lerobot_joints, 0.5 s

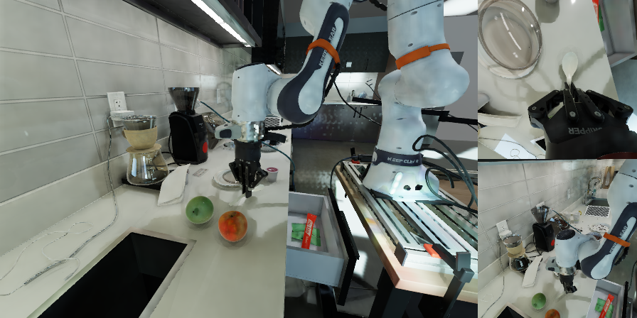R joints 7 17 17 -137 -10 154 -28, 455 210 42, 1 0 -100, -86 50 -1, 10. Camera 358 720 340, 22 -91 -35, -97 -23 0
{"j1.pos": 7.0, "j2.pos": 17.2, "j3.pos": 16.7, "j4.pos": -137.2, "j5.pos": -10.0, "j6.pos": 154.1, "j7.pos": -28.2, "grip.pos": 11}

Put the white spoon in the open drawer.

{"j1.pos": 5.4, "j2.pos": 11.2, "j3.pos": 18.6, "j4.pos": -139.6, "j5.pos": -6.7, "j6.pos": 150.2, "j7.pos": -31.4, "grip.pos": 0}
